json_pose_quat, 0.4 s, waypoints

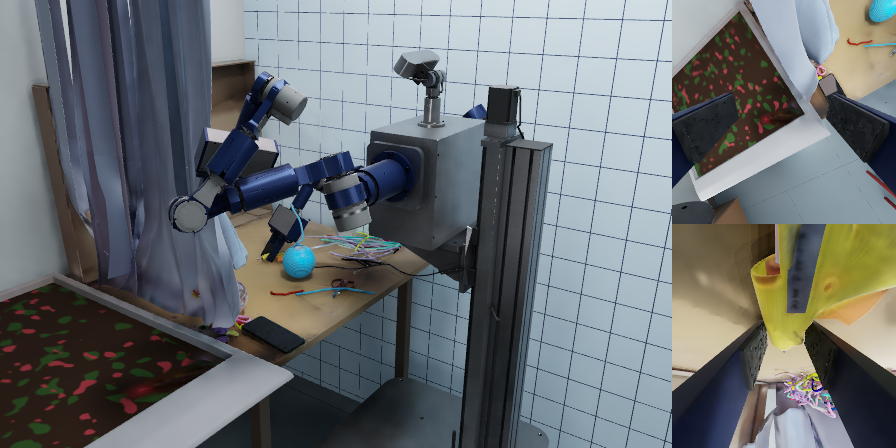R 629 -80 19, 25 53 -81, -91 42 0, 35. L 262 470 428, 50 -4 -87, -51 -82 -25, 86. Camera -709 1386 853, 55 -76 -34, -81 -58 0
{"right": {"position": [0.629, -0.080, 0.019], "rotation": [0.258, -0.513, 0.802, 0.164], "gripper": 0.035}, "left": {"position": [0.262, 0.470, 0.428], "rotation": [0.056, -0.920, 0.294, -0.253], "gripper": 0.086}}

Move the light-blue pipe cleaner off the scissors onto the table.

{"right": {"position": [0.624, -0.098, 0.044], "rotation": [0.258, -0.512, 0.803, 0.164], "gripper": 0.045}, "left": {"rotation": [0.057, -0.920, 0.294, -0.252]}}
